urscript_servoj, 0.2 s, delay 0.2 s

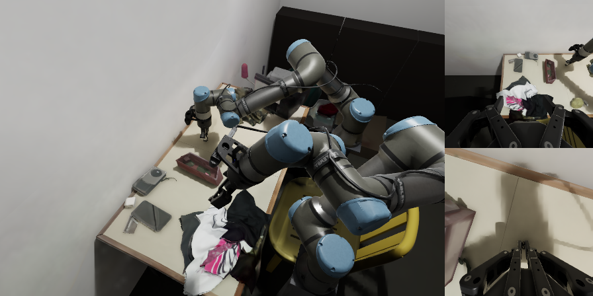R joints -53 -138 -66 -67 91 20, 695 -25 30, 0 0 -100, 30 -96 0, 11. L joints -46 -54 -109 -85 71 39, 378 445 441, 51 0 -86, 1 -100 0, 87. Camera 208 775 1050, 28 -58 -76, -90 -43 0
servoj([-0.9260, -2.4119, -1.1526, -1.1665, 1.5931, 0.3426]) # right
rq_move(223) # right
servoj([-0.7970, -0.9370, -1.9015, -1.4816, 1.2444, 0.6891]) # left
rq_move(1) # left

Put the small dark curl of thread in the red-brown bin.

servoj([-0.7999, -2.4746, -0.8769, -1.3763, 1.5951, 0.4685]) # right
rq_move(255) # right
